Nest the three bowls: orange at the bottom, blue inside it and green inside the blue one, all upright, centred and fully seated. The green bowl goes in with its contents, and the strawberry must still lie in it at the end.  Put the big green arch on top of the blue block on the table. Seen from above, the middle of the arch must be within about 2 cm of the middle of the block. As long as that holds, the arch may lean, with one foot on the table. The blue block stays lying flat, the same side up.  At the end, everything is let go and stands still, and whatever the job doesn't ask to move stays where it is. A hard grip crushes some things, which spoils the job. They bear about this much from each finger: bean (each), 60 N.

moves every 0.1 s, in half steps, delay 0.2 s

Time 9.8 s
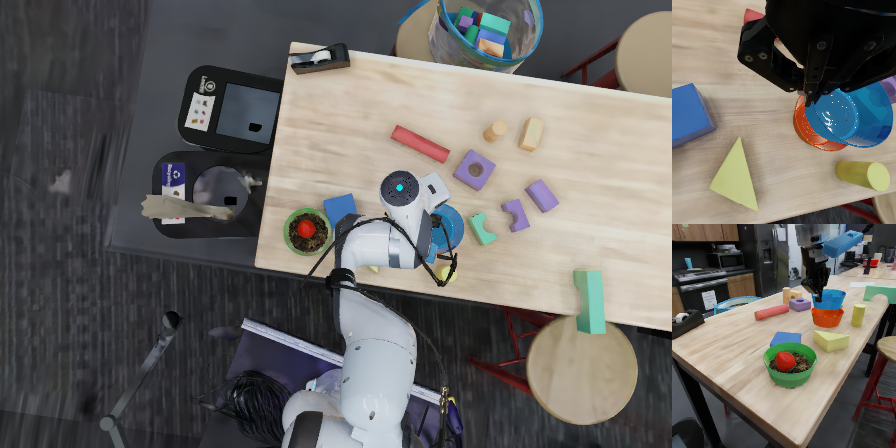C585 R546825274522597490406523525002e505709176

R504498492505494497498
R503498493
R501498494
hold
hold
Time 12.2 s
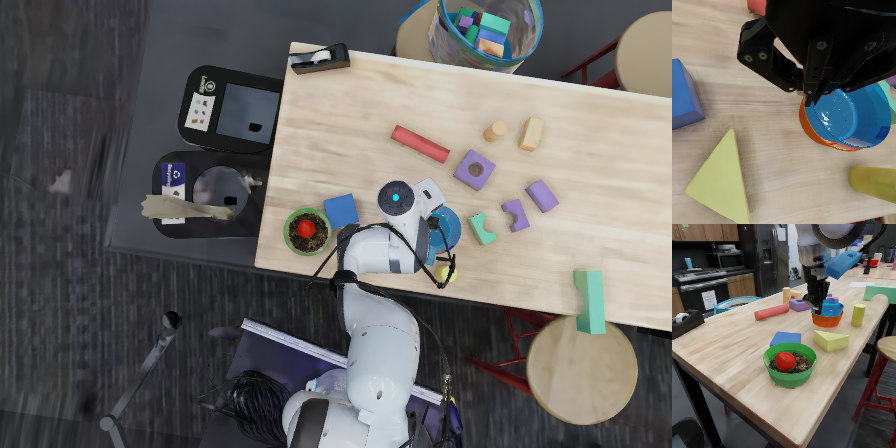C585 R546836274523597493405524520013e507709180

R500502497502506499500
R502504496502506499500
R502504496
R500502497
hold
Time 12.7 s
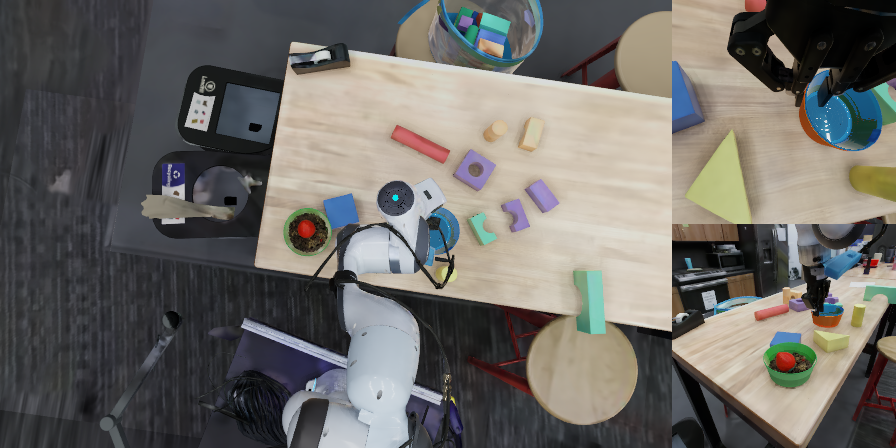C585 R546836274523597494406524523026e507709180

hold
hold
hold
hold
hold
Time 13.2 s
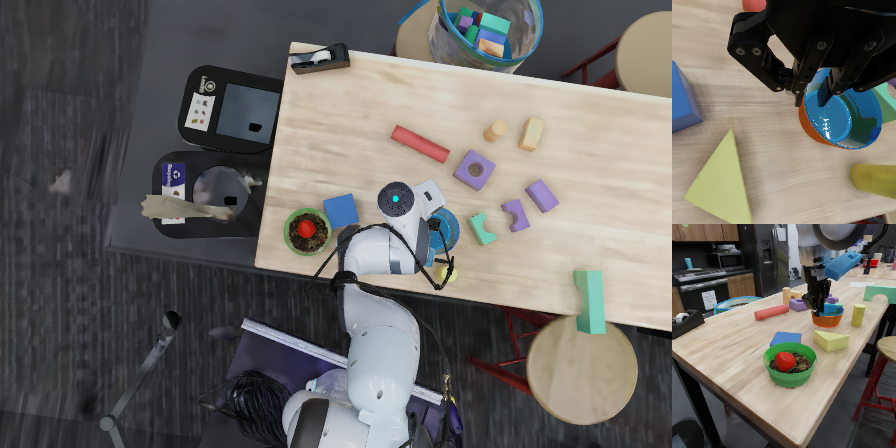C585 R547837274523597494406524524026e507709180

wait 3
R494486499
R487470499
R459440497500494500500
R434414493500488500500
R390410482498474501500
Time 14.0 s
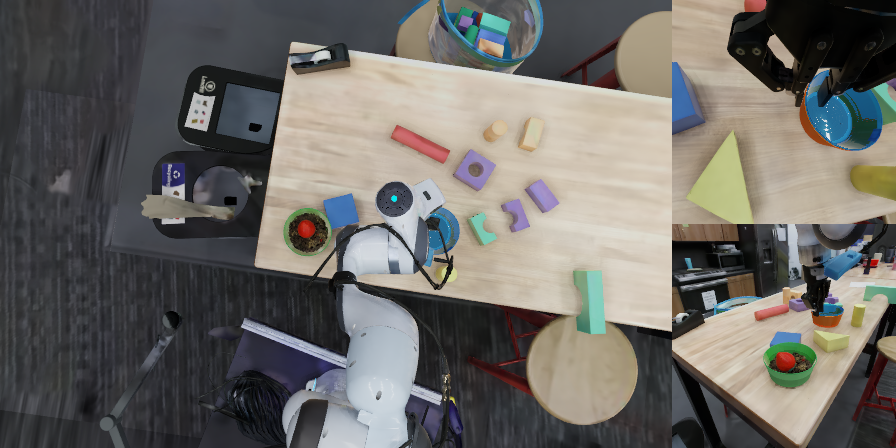C585 R546835274524597495406525523026e506709177

R354416470497462502500
R330444456496450505500
R321468447495444506500
R322484442493440505500
R325490442493438505500
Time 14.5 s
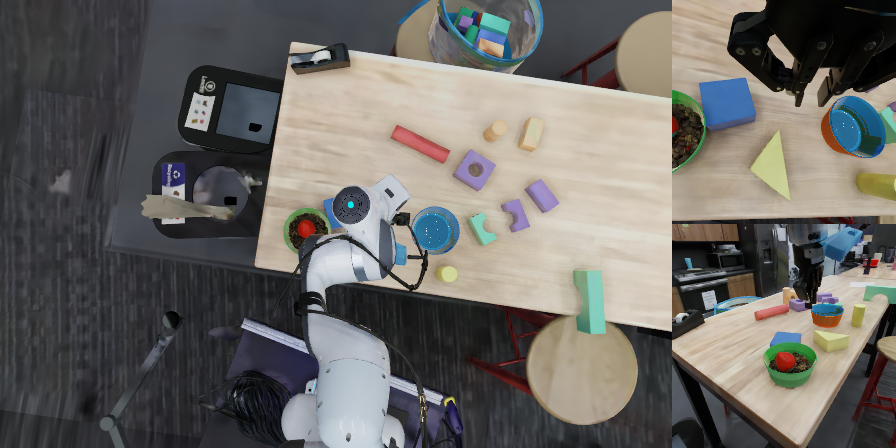C585 R525823274526596501404526505026e500708167

R324492445493438505500
R324492448495440506500
R332504452496446505500
R338514457496450505500
R363528465496460505500
